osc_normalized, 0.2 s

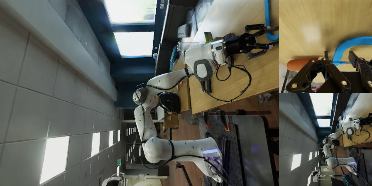R 491 -345 16, -5 -58 -81, 100 -9 0, 52. Camera 193 -828 516, 18 98 4, 0 4 -100

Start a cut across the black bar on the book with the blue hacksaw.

[-0.001, -0.003, 0.002, 0.000, 0.000, 0.000, -0.17]
